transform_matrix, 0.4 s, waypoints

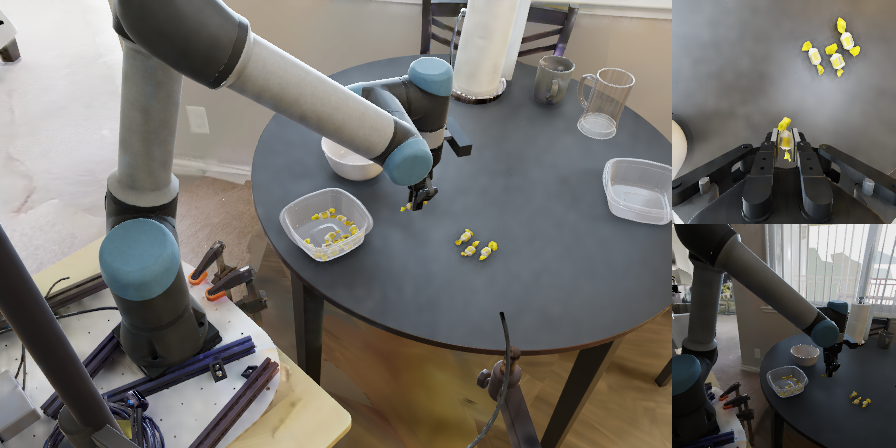R 523 -134 102, 0 0 -100, -47 -88 0, 14. Camera -208 -646 916, 49 50 -71, 71 -70 0
matrix: 0.881 -0.473 0.003 0.523 -0.473 -0.881 -0.001 -0.134 0.004 0.000 -1.000 0.102; gripper: 0.014

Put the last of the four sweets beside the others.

matrix: 0.999 -0.037 -0.005 0.624 -0.037 -0.999 0.000 -0.248 -0.005 0.000 -1.000 0.074; gripper: 0.000
